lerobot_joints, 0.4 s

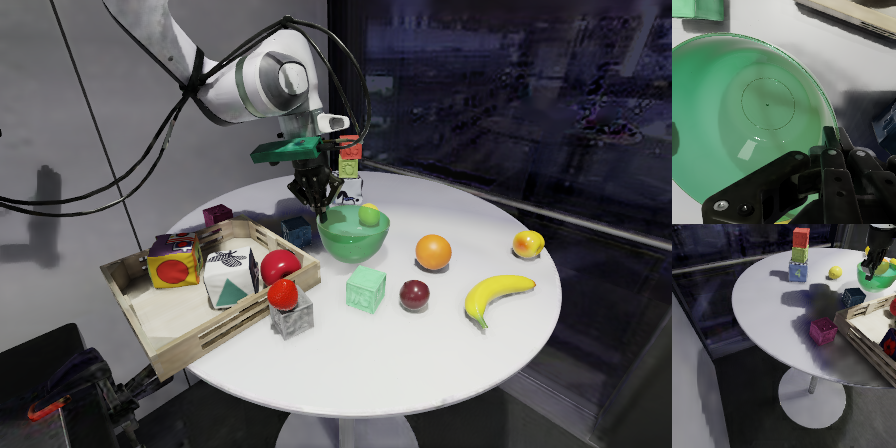R joints 1 27 7 -105 -20 132 2, 653 43 86, 5 -20 -98, -34 92 -20, 3. Camera 259 -419 401, 60 64 -48, 72 -69 -1
{"j1.pos": 0.7, "j2.pos": 27.4, "j3.pos": 6.8, "j4.pos": -104.6, "j5.pos": -19.9, "j6.pos": 131.9, "j7.pos": 1.8, "grip.pos": 4}

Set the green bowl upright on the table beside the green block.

{"j1.pos": 1.3, "j2.pos": 28.9, "j3.pos": 6.0, "j4.pos": -104.7, "j5.pos": -21.4, "j6.pos": 134.6, "j7.pos": 3.7, "grip.pos": 0}
